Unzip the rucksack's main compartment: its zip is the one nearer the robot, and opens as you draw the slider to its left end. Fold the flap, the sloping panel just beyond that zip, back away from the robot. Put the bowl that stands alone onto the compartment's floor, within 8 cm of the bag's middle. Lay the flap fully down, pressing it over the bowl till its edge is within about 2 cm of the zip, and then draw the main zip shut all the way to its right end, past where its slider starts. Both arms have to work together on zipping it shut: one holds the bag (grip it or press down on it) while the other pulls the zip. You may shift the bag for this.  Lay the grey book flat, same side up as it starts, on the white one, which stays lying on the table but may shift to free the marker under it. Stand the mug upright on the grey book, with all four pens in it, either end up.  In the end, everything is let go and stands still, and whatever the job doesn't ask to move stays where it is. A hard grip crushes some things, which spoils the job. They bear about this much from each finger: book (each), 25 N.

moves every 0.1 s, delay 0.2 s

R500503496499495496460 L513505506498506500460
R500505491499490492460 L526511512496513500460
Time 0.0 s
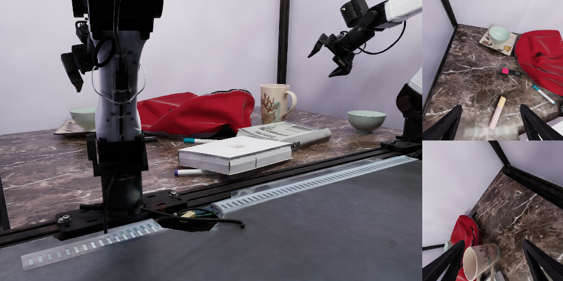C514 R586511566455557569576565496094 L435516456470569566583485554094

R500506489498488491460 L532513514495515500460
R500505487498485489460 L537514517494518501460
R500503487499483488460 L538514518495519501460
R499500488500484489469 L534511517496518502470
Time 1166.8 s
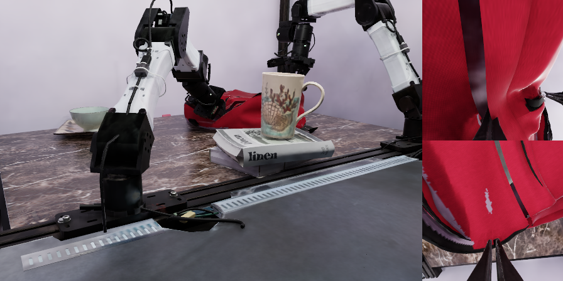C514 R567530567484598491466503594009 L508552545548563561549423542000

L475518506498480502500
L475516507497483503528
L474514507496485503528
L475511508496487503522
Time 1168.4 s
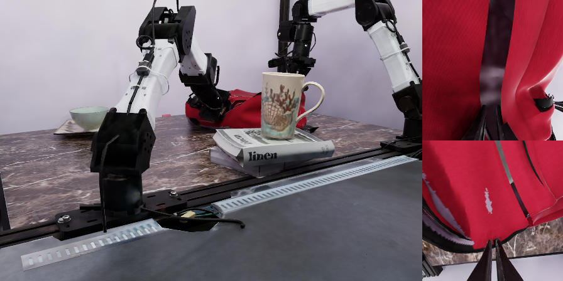C514 R569530568485598491467503594009 L509553545538564567546424546018

R494502497 L484508508497490497509
R494502497 L484508508497490497509
R494501497 L484508508497490497509
R494501496 L485508508497490497509
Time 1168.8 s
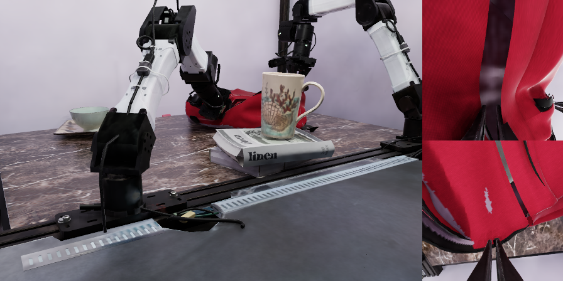C514 R569530568485598492468503595009 L509552546538564567547425546018

R494502496 L485508507497490497509
R494502496 L485508506497491497509
R493501495 L485507505497491497509
R493501495 L485507505497491497509
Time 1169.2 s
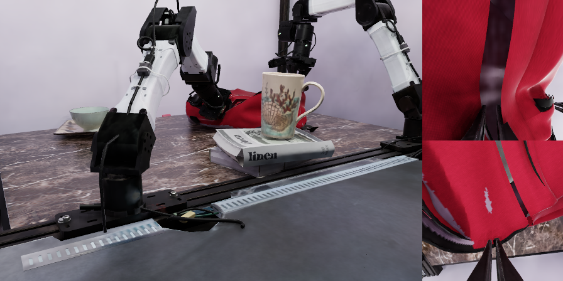C514 R569530569485599492468502595009 L509553546538564567547425546018

R493501495 L485507505497491497509
R493501495 L486507505497491497509
R494501495 L486507505497491497509
R494501495 L486507504497491497509
R493501495 L486506504497492497509
R493502494 L487506504497492497509
R493501494 L490505503498493497509
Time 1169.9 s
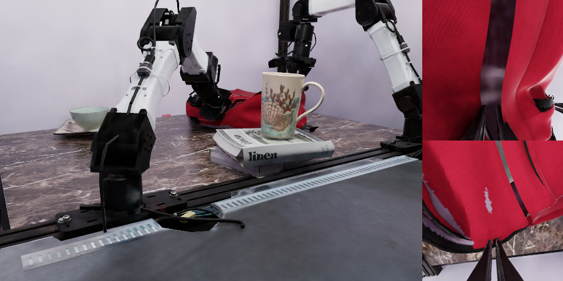C514 R569530569485599493468502595009 L509553547537564567546425547018

R494501494 L490505502498493497509
R494501494498499502492 L491503501498494498509
R494501493498498502492 L491504500498496500509
R493501492497498502492 L493506498499500504509
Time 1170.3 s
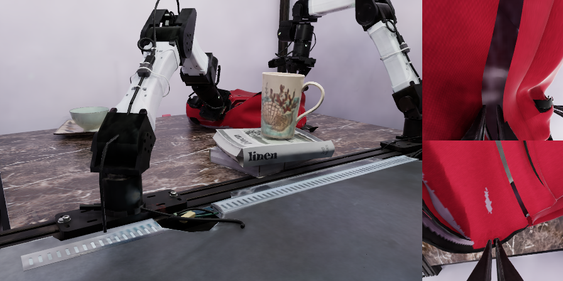C514 R569530570485599494469501595009 L508553548537563568538423551018

R494501492497497502492 L494506497500503506509
R493501491497497502492 L501506495502509509500
R493501491497497502492 L502506495503510511500
R493501491497497502492 L502506495503510511500
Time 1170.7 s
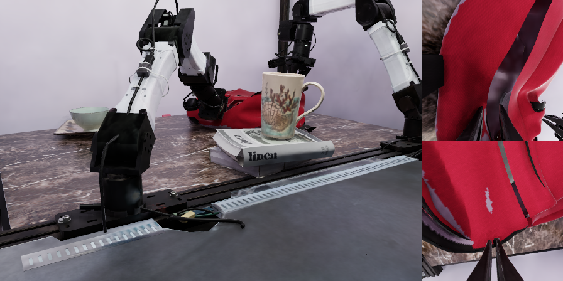C514 R569530570486599494469501595009 L506553549534563570528422556026

R493501491497497502492 L501506495503510511500
R493501491497497502492 L500506495502510510500
R493501491497497502492 L500506495502509510500
R493501491497496502492 L501506495501508508500
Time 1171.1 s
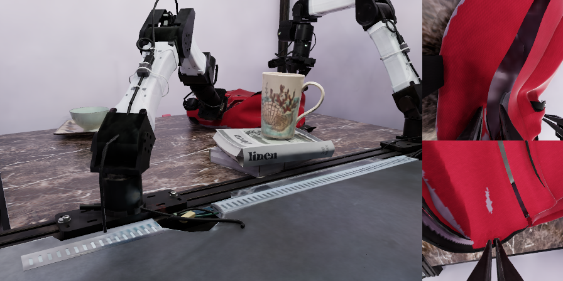C514 R569530570486599494469501595009 L506553549534563570531422555026

R493501491497496502492 L501506495501507507500
R493501491497497502492 L499506495500505506500
R493501491497497502492 L499506495499504505500
R493501491497497502492 L500506495499503503500
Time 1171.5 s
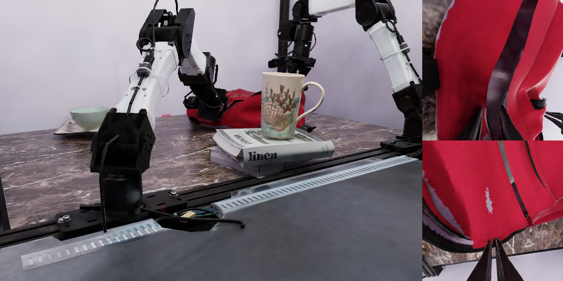C514 R569530570486599494469501595009 L506553549534563570537423551027

R493501491497497502492 L500506495498501502500
R493501491497497502492 L500506495
R493501491497497502492 L499506495497500500500
R493501491497497502492 L499506495497500500500
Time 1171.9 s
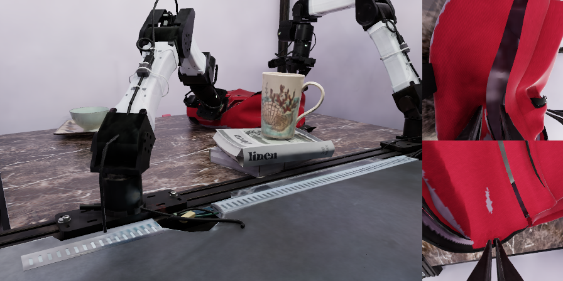C514 R569530570486599494469501595009 L506553549534563570540423549028

R494501493497497502492 L497506497497500500491
R496501494498498501492 L496506499497500500491
R497501496 L494506501497500500483
R498501498499499500492 L494506503497500500486
R499501499 L494506502497500500489
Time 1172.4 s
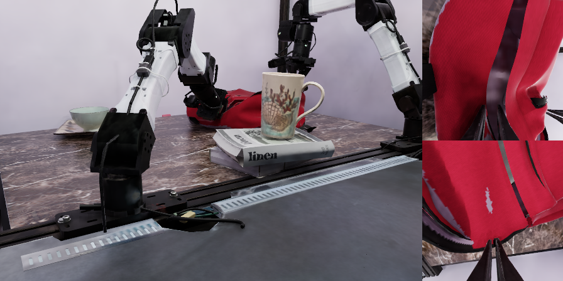C514 R569530570486599494469501595009 L506553549534563570541423549014

R500501501500500500492 L495506502497500500495
L496513503496503500500
L498516504496505500500
L498520506496508500500
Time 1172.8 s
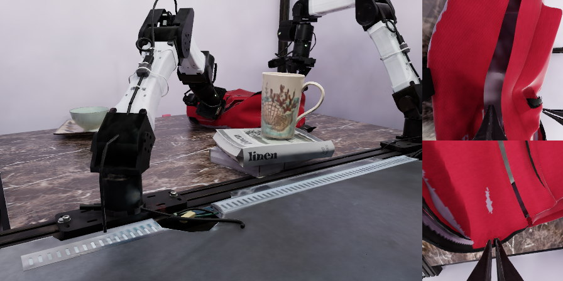C514 R569530570486599494469501595009 L505551550534562571541422548000

L498529505494509501500
L498534502493508501500
L498534498493506501500
L498531495493504501500
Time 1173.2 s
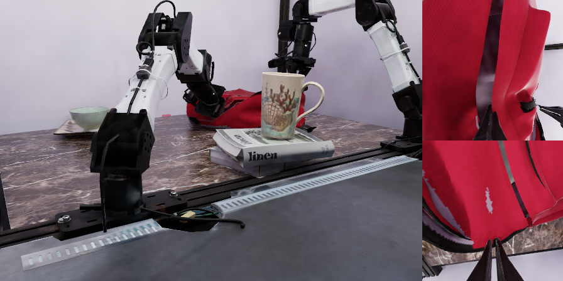C514 R569530570486599494469501595009 L505552554540560569544421543000

L498529495494502500500
L497530496494501500500
L496531496494501500500
L496530496494501500500
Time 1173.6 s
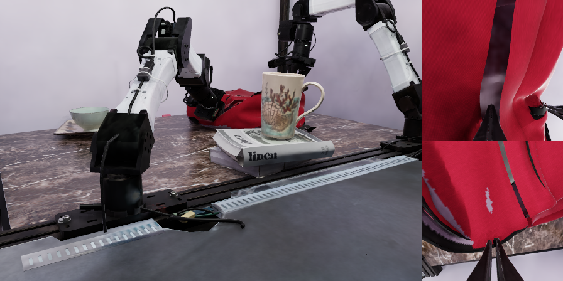C514 R569530570486599494469501595009 L505553553541561568545422543000

L496528497494500500500
L496525497495500500500
L496524497495500500500
L496524497495500500500
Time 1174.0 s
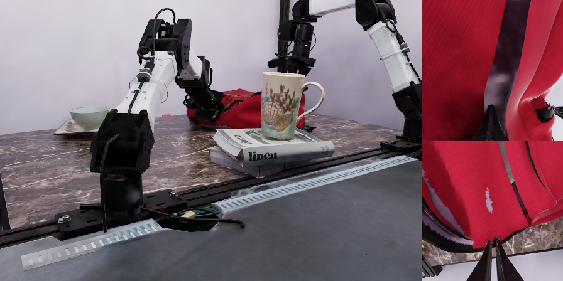C514 R569530570486599494469501595009 L505555553541562567546422543000

L497522497495500500500
L495520496495499501500
L494520495494499501500
L493519494494498502500
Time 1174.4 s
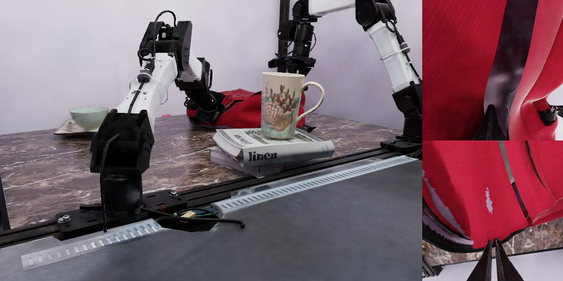C514 R569530570486599494469501595009 L506556554544560567545421542000

L494518494494498502500
L493518494494498502500
L494518494494498502500
L494517494495498502500
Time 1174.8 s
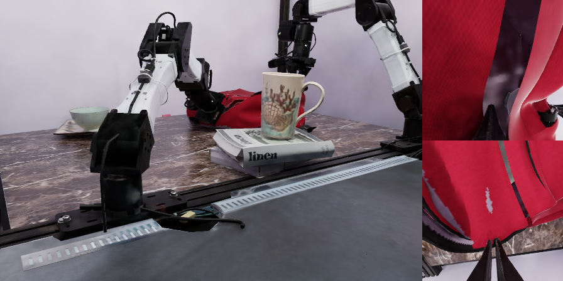C514 R569530570486599494469501595009 L507556554544560567545421541000

L494516494495498502500
L494516494495498502500
L494516494495498502500
L494515494495498502500
L494515494495498502500
L494515494495498502500
L494516494495498502500
L494515494495498502500
L494515494495498502500
L494515494495498502500
L495514495495498502530
L496513496495498502530
L495514496494498502524
L494516496493496502517
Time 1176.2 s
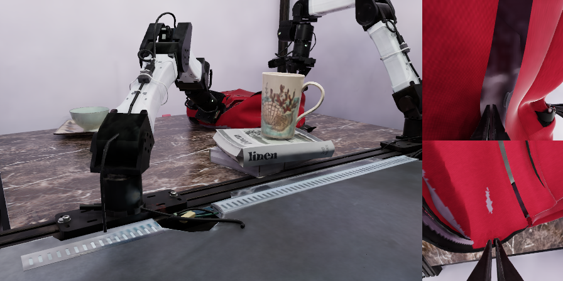C514 R569530570486599494469501595009 L507555554545558567546420539013

L495515496493496502517
L496514496493496502517
L496514496493496501517
L496514495493496501517
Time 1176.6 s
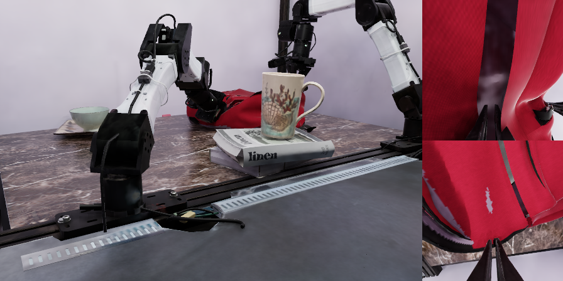C514 R569530570486599494469501595009 L507555555546559567546420539013

L496514495493495501517
L496514495493495501517
L496514495493495501517
L496514495493495501517
L496514494493495501517
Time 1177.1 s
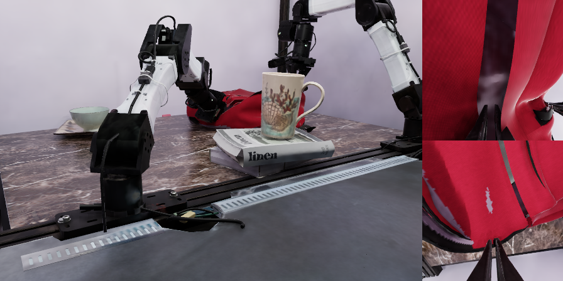C514 R569530570486599495470501595009 L507555555546559567546420539013

L496514494493495501517
L496514494493495501517
L496514494493495501517
L496514494493495501517
L496514494493495501517
L496514494493495501517
L496514494493495501517
L496514494493495501517
L496514494493495501517
L496514495493495501517
L496514494493495501517
L496514494493495501517
L495515494493495501494
L495516493493495501494
L494517492493495501490
L495515492495496501495
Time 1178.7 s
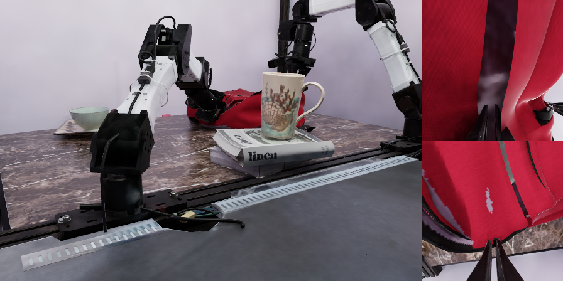C514 R569530570486599495469501595009 L507555555545560566546421540005

L495515492496497501500
L495515491495497501500
L495515491494497501500
L494515491494497501500
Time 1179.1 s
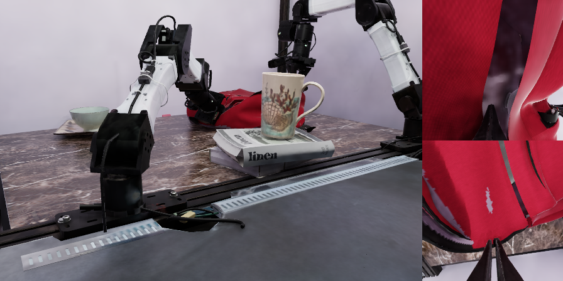C514 R569530570486599495469501595009 L506556555544559567546420540000

L495515490494497501500
L495515490494497501500
L494515490493497501500
L494515490493497501500
